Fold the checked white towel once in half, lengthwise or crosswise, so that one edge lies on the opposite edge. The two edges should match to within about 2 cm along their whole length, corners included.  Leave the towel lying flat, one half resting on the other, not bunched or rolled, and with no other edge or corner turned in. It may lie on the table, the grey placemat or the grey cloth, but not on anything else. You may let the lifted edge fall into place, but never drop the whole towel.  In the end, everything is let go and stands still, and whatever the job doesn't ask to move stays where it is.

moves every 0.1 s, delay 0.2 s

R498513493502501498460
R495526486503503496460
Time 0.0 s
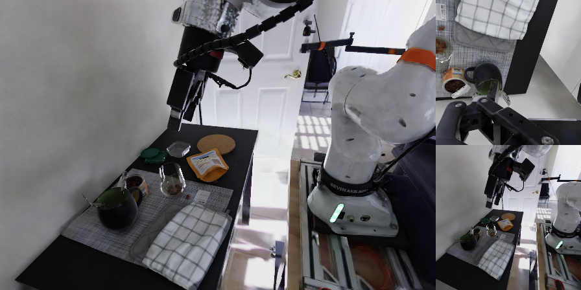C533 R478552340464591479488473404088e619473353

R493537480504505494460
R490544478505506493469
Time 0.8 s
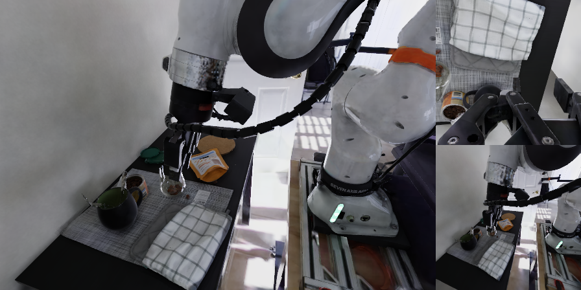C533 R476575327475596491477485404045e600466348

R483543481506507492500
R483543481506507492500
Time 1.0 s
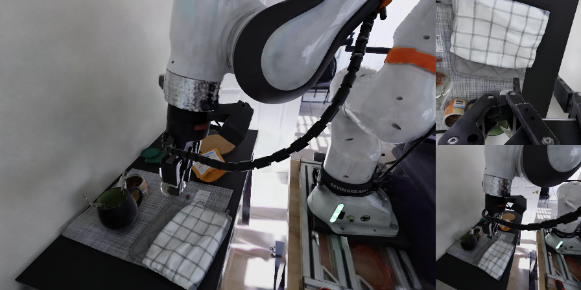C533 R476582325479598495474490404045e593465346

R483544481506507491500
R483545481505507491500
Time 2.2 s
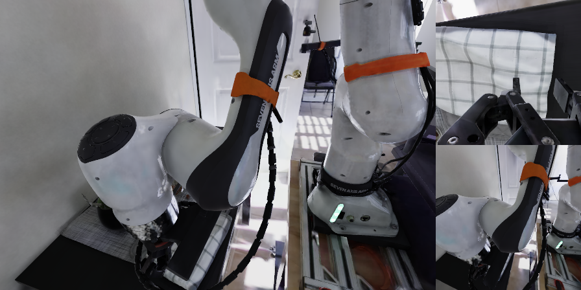C533 R471621311508598516455518412045e536476353

R492522500503501499500
R493519501503501500500
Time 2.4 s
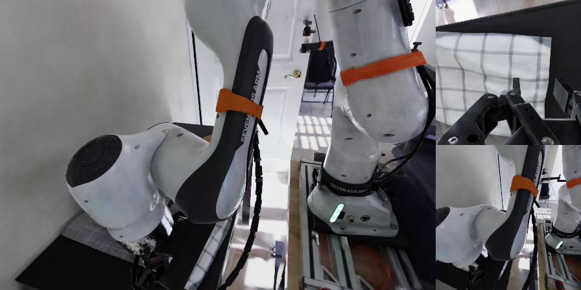C533 R471625311510598516455519413045e532479353

R493516500
R492513500
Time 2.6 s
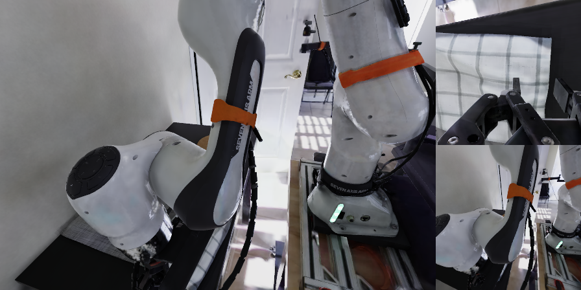C533 R471628311511598517455520413045e529480353

R492511499
R492511499
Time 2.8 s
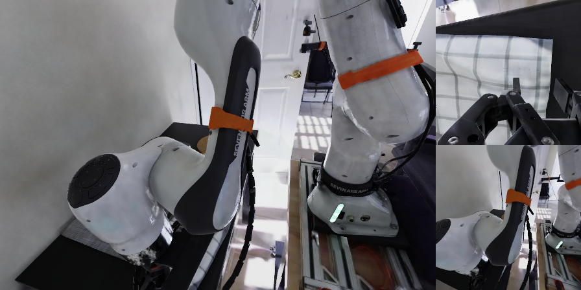C533 R471630311511598517455521413045e528481352

R492511499
R492511499
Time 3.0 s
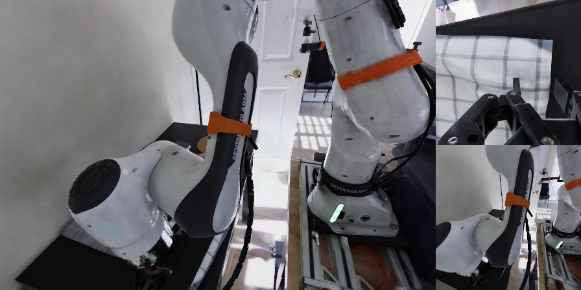C533 R471631310511598517455521413045e527482352

R492508499
R492505499
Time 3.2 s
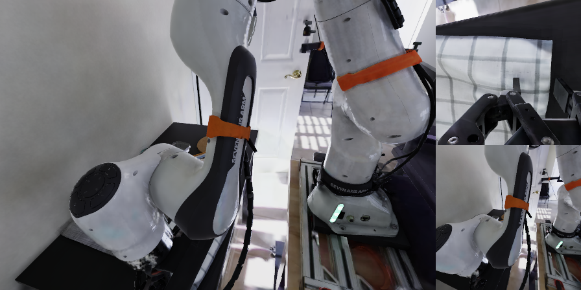C533 R471632310511598518455521413045e526483352

R492504500
R492504500
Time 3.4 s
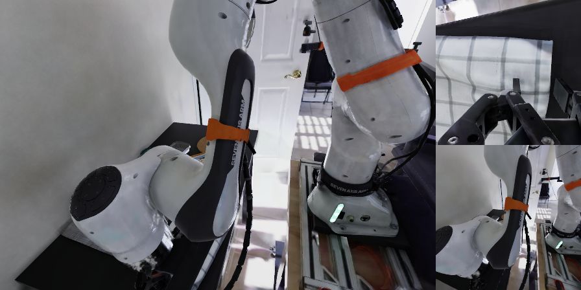C533 R471632310511598518454521413045e526483352

R493504500
R495503500
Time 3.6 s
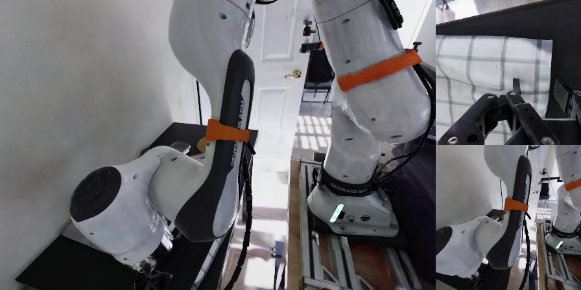C533 R470633310511598518454521414045e526483352

R496502500
R498501500
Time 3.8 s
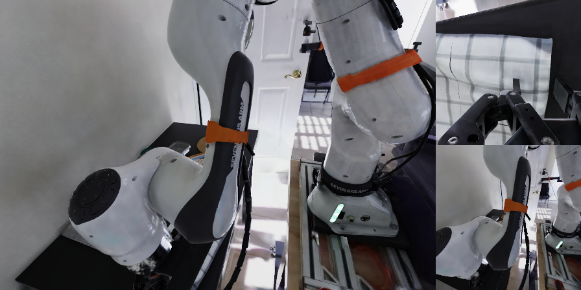C533 R469633310510598519454521414045e525484351

hold
hold
